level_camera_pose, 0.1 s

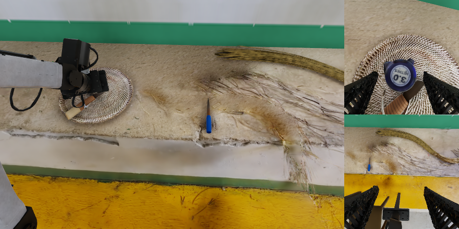R 368 302 295, 2 87 49, 100 1 -7, 94. L -293 586 539, -16 79 60, 97 2 24, 92. Camera 622, -2 81 58, 100 3 0
R592575324502587549600501493094 L427647385484579560597502524092

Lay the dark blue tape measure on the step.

L426649386484580557597503524093
